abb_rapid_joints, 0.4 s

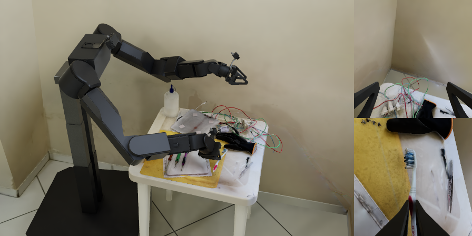R joints -49 26 60 -63 -22 28 36, 586 -128 46, 51 31 -80, 84 -37 39, 10. L joints 53 -17 -39 76 47 36 -36, 693 167 303, 94 -9 -33, 0 -97 26, 99. Camera 550 -1547 1232, -9 82 -56, 99 11 0
T_ROB_R: MoveAbsJ [-49.1,25.6,60.2,-62.9,-21.5,27.9,36.4], vmax, fine, tool0;
T_ROB_R: g_MoveTo 9.6;
T_ROB_L: MoveAbsJ [53.0,-17.3,-38.7,76.5,46.9,35.8,-35.9], vmax, fine, tool0;
T_ROB_L: g_MoveTo 99.4;

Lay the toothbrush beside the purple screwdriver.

T_ROB_R: MoveAbsJ [-43.1,31.7,57.7,-77.3,-23.4,31.2,38.5], vmax, fine, tool0;
T_ROB_R: g_MoveTo 0.0;
